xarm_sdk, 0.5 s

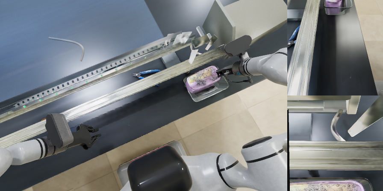R 291 -420 77, 33 0 -94, 0 -100 0, 4. L 257 145 125, 0 -62 -79, -100 0 0, 15. Camera 136 7 886, 23 -10 -97, -41 -91 0
right.set_servo_cartesian([290.6, -420.0, 77.0, 179.7, -19.1, 0.2])
right.set_gripper_position(50)
left.set_servo_cartesian([256.8, 145.3, 125.1, -179.6, -38.2, -90.3])
left.set_gripper_position(189)

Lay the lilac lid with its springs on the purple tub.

right.set_servo_cartesian([290.1, -424.7, 70.7, 180.2, -19.1, -0.2])
right.set_gripper_position(0)
left.set_servo_cartesian([256.8, 145.3, 125.0, -179.7, -38.2, -90.2])
left.set_gripper_position(201)
